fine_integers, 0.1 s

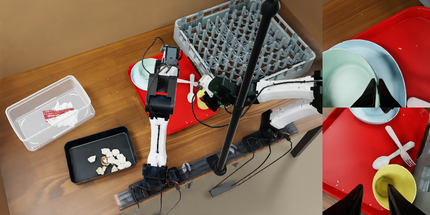R 229 -69 134, 66 23 -72, 45 -89 12, 28. L 479 5 70, 68 -12 -73, -39 -89 -22, 6. Camera -374 388 1282, 47 -20 -86, -41 -91 0
22883,-6898,13436,-27598,-7293,-11566,2812,47917,451,7024,-27791,7046,-11370,570

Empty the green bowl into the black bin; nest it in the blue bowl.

22883,-6898,13437,-27608,-7290,-11556,2770,48155,512,7525,-27393,6738,-11459,0
